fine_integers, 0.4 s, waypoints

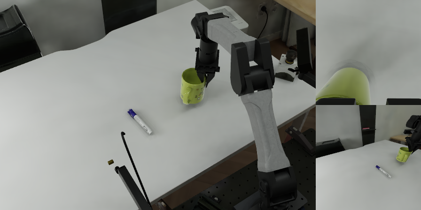R 463 -132 99, 14 -14 -98, -66 -75 1, 6. Camera -238 510 994, 58 -37 -73, -54 -84 0
46264,-13170,9937,28534,-10672,2783,629

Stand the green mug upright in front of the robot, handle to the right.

45306,-12787,9759,30474,-4779,2732,0
